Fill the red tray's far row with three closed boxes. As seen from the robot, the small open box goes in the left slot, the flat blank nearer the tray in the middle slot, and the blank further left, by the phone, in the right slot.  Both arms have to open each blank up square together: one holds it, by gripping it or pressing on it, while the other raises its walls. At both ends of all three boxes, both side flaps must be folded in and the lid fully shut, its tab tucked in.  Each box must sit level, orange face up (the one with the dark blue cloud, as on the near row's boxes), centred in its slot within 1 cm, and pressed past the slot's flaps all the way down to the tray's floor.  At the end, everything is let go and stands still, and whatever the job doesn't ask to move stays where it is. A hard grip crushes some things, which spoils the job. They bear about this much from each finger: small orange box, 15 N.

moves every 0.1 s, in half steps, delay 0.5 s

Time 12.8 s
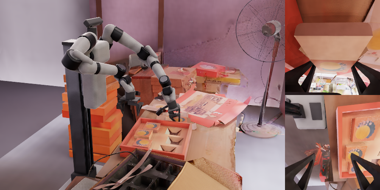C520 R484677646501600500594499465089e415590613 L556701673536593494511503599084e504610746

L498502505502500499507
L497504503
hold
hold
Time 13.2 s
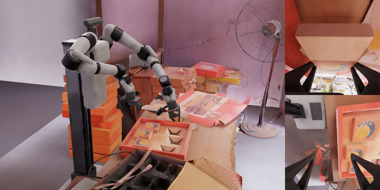C520 R484677646501600500594499465089e415590613 L556701673536593494511502599080e504610746

R499496498505502502500 L498490501
R497494499510504503500 L498478501
R498492494510504503500 L503468501
R494498496511504507500 L508460499
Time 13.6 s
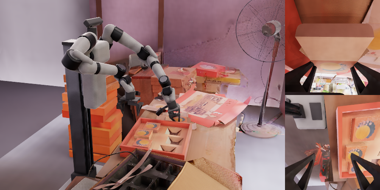C520 R484677646501600500594499465089e415590613 L556701673536593495511502599080e504610746

R496498495506504506500e502480506 L509466495
R496498495505504502500e503476508 L509466495
R506492500504500499500 L508464497
R508490499504500499500 L509456497
R502496499505502502500 L509456497
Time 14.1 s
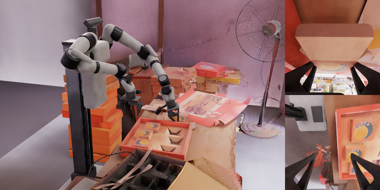C520 R484676646500600506593502464089e414589613 L554699674536593496511500599080e504609747

R502494499507502502500 L509456497
R501494497507502502500 L509456497
R499494496506504504500e500482506 L511454496
R497496497506502504500e502482506 L511458494
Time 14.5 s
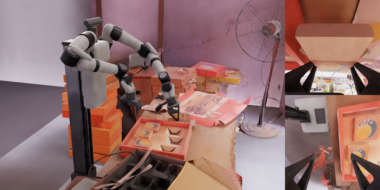C520 R483676646497599510592507462089e413586613 L555695674536593496511499599080e504606749

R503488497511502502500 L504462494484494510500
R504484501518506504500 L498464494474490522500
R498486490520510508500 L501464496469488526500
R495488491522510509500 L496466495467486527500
